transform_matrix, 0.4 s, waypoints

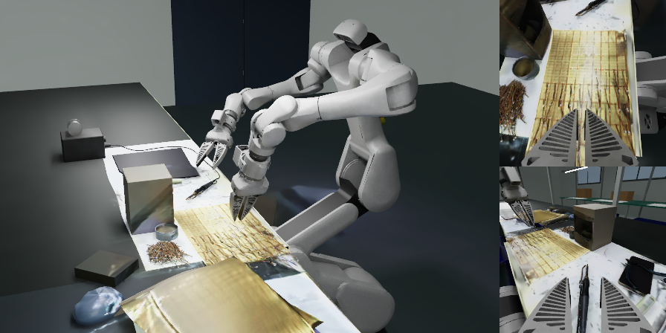R 433 -252 95, 58 68 -46, 76 -65 0, 56. L 469 205 91, 11 -40 -91, -99 -11 -8, 12. Camera 975 1683 816, -32 -88 -34, -94 35 0
right matrix: 0.294 0.760 0.580 0.433 0.349 -0.650 0.675 -0.252 0.890 0.003 -0.456 0.095; gripper: 0.056
left matrix: 0.074 -0.991 0.115 0.469 -0.910 -0.114 -0.398 0.205 0.408 -0.075 -0.910 0.091; gripper: 0.012

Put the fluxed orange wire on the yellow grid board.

done
